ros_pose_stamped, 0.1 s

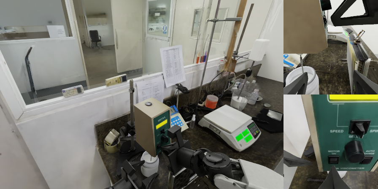R 518 -22 250, 69 56 -46, 64 -77 0, 0. L 488 36 177, 63 -78 0, -78 -63 1, 67. Base. Camera 150 59 690, 88 0 -48, 0 -100 0
right_pose: {position: {x: 0.5179, y: -0.0217, z: 0.2504}, orientation: {x: -0.804, y: -0.288, z: -0.490, w: 0.175}}
right_gripper: {position: 0.0000}
left_pose: {position: {x: 0.4883, y: 0.0357, z: 0.1774}, orientation: {x: 0.639, y: -0.301, z: 0.638, w: 0.306}}
left_gripper: {position: 0.0672}
base: {forward: 0.0000, left: 0.0000, turn_left: 0.000}

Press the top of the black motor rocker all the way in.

right_pose: {position: {x: 0.5183, y: -0.0219, z: 0.2492}, orientation: {x: -0.804, y: -0.288, z: -0.490, w: 0.175}}
left_pose: {position: {x: 0.4883, y: 0.0357, z: 0.1774}, orientation: {x: 0.639, y: -0.302, z: 0.638, w: 0.305}}
left_gripper: {position: 0.0679}
